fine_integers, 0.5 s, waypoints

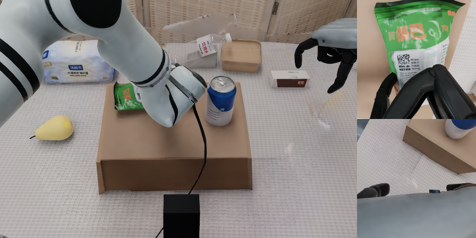R 426 -271 255, -18 30 -94, 85 52 1, 78, tips -3 88 131, -11 151 143, -18 80 87, -32 84 75, -49 86 65. L 490 68 136, 2 -17 -99, 99 11 0, 54, tips 20 88 126, 42 133 145, 31 82 79, 47 86 69, 60 82 58. Camera -65 1 689, 65 1 -76, 2 -100 0
42557,-27138,25546,-13815,-24646,-2535,7808,-281,8840,13147,-1130,15097,14293,-1802,8024,8700,-3240,8368,7526,-4913,8619,6508,49013,6830,13571,20115,22367,-1701,5366,2048,8809,12639,4167,13291,14473,3110,8194,7890,4717,8579,6884,5990,8176,5766

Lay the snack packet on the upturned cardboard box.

42536,-27200,25523,-13825,-24636,-2510,8407,-279,8851,13138,-1135,15067,14296,-1801,8024,8700,-3236,8368,7519,-4909,8619,6499,49008,6840,13210,20091,22386,-1720,5259,2072,8754,12697,4165,13369,14481,3111,8193,7892,4717,8579,6884,5987,8177,5761
